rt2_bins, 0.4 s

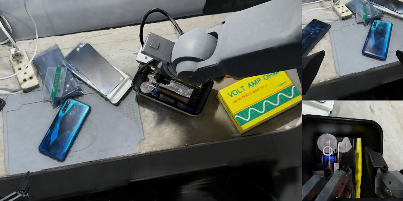R 521 -29 60, 38 17 -91, 82 -52 24, 16. L 298 340 148, 79 -20 -58, -25 -97 -1, 98. Camera 117 55 956, 33 -6 -94, -17 -99 0

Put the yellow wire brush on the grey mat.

0 132 124 109 128 128 128 255 128 128 128 128 128 128 0
